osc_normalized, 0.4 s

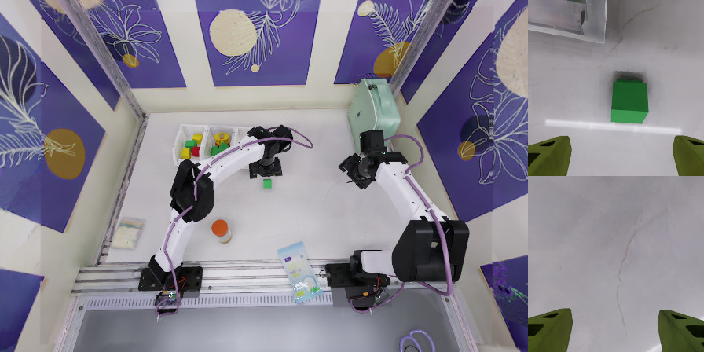R 317 -314 124, 41 -1 -91, -66 -69 -29, 50. L 346 -12 83, 15 1 -99, 8 -100 0, 60. Camera -112 -8 853, 51 0 -86, -2 -100 -1

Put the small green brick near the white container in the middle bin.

[0.000, 0.000, 0.000, 0.000, 0.000, 0.000, -0.08, -0.012, -0.007, -0.008, 0.004, 0.000, -0.020, -0.29]
